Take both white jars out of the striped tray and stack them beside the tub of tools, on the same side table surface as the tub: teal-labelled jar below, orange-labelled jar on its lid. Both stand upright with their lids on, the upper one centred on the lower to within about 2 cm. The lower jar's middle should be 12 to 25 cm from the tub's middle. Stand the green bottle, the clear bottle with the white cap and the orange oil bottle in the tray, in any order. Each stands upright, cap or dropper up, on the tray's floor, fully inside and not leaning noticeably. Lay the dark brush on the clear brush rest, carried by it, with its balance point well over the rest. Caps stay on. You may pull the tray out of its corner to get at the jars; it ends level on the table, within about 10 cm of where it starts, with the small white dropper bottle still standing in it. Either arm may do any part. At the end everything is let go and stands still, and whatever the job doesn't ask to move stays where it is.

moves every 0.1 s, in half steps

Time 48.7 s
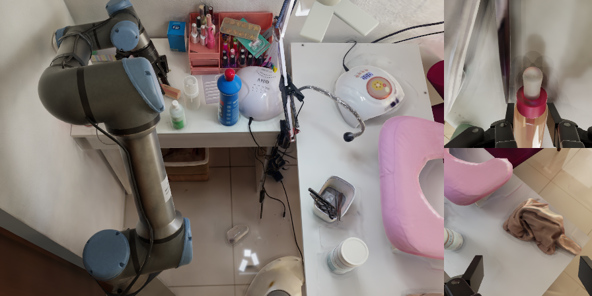C565 R618708246535588532569499427088 L452807443534586463538523590032

L496446508501500504490
L471414521510500525490
L446404532521502542490
L429408542526502556490
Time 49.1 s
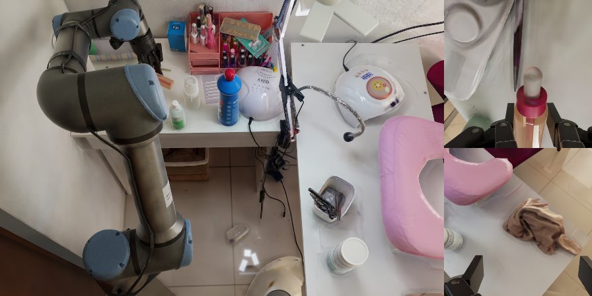C565 R618708246535588532569499427088 L445794447519594470535522591032

L430420546527502557490
L434438553528500559490
L437448556528502559490
L440456556525500558490
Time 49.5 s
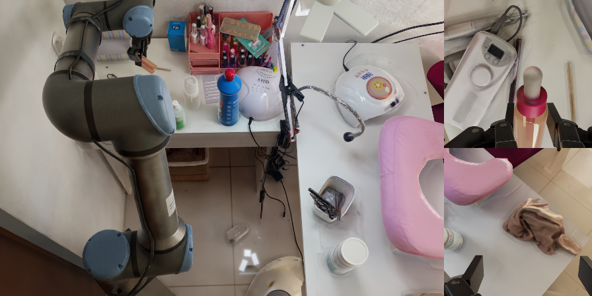C565 R618708246535588532569499427088 L434784456486598485528519594032

L440456556525502558490
L441456558527500557490
L441458555525502558490
L434470555525500558490
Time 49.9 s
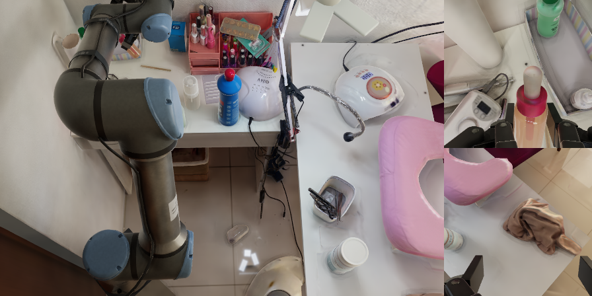C565 R618708246535588532569499427088 L423775466451587501523512597032

L427480556525502558490
L408510557527502557490
L396532554524502557490
L394560545520500547490
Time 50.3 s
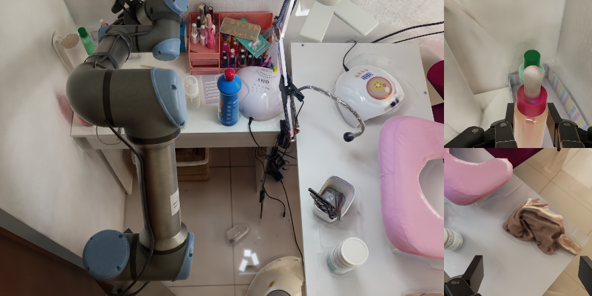C565 R618708246535588532569499427088 L404777478420558515521503598032

L403572536515500538490
L439578518508500521490
L466576505503500510490
L489562498
